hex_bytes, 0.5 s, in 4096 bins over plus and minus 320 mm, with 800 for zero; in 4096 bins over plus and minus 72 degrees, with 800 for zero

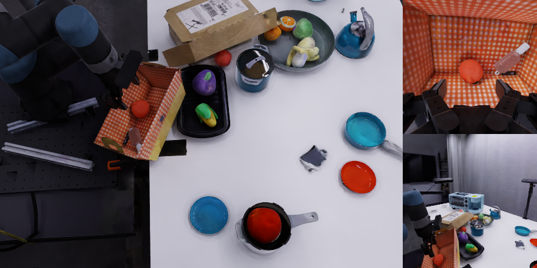R -205 820 537, 20 98 4, -36 11 -93, 72. Camera 926, -1 89 45, 100 1 0

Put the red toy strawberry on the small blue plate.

8008058A48027FB80426E
